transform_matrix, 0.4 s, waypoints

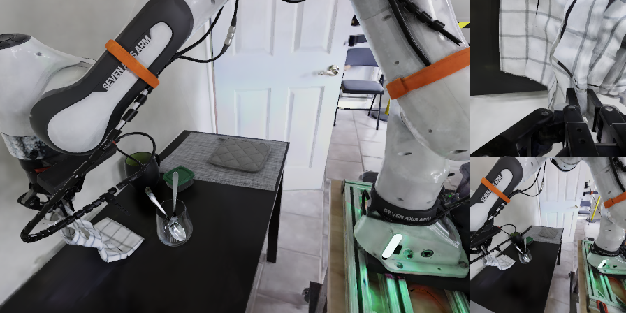R 677 234 169, 19 -4 -98, 10 99 -2, 9. Camera 190 518 552, 28 -80 -53, -95 -31 -3
matrix: -0.976 0.102 0.193 0.677 0.095 0.995 -0.043 0.234 -0.196 -0.024 -0.980 0.169; gripper: 0.009

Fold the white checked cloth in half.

matrix: -0.975 0.103 0.195 0.679 0.096 0.994 -0.042 0.234 -0.198 -0.023 -0.980 0.167; gripper: 0.000
